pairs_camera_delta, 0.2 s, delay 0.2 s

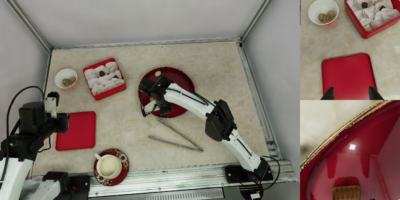R 74 41 955, 16 33 93, -33 -87 37, 39. L -350 62 764, 3 -27 96, 100 4 -2, 41. Camera 927, 0 -40 -92

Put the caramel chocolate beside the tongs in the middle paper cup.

R: position x=+2 y=-26 z=-53 rotation rx=+1.6 ry=-2.5 rz=+1.6 grip=-1 | L: position x=+44 y=-27 z=+46 rotation rx=-3.5 ry=+3.0 rz=+9.1 grip=+1
